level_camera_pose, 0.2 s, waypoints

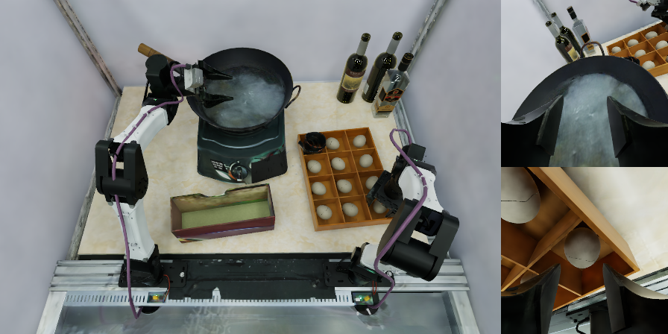R 372 914 346, 11 99 12, 78 -1 -62, 53. L -91 672 636, 100 -2 4, 4 43 -90, 58. Camera 959, -3 88 48, 100 4 0
R593729337511599512578499438053 L477668409600498504504543410058

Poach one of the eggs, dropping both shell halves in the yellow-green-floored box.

R594730338512598515578500437052 L477668409600498504504544410058
